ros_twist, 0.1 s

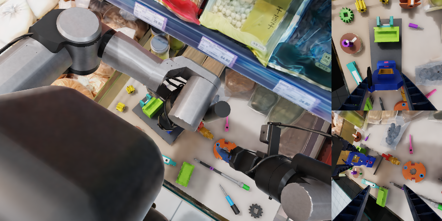R 314 -191 166, 20 58 -79, 35 -80 -49, 65. L 329 3 117, 5 25 -97, 98 -17 0, 56. Camera 112 -112 886, 28 18 -94, 54 -84 0

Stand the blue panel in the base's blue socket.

right_twist: {linear: {x: 0.000, y: 0.000, z: 0.000}, angular: {x: 0.00, y: 0.00, z: 0.00}}
right_gripper: {position: 0.064}
left_twist: {linear: {x: 0.000, y: 0.002, z: -0.046}, angular: {x: -0.03, y: 0.02, z: 0.01}}
left_gripper: {position: 0.014}
